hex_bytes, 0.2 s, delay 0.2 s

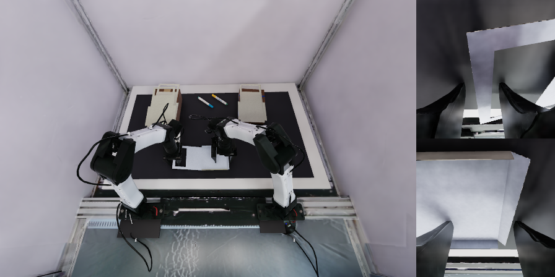R 54 839 352, -1 100 -4, 100 1 1, 69. L -197 840 338, 1 100 -2, 100 -1 -1, 36. Camera 855, -2 87 49, 100 3 0

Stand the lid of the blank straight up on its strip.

81C7BC7E879981A7F46108008008008008008009E1
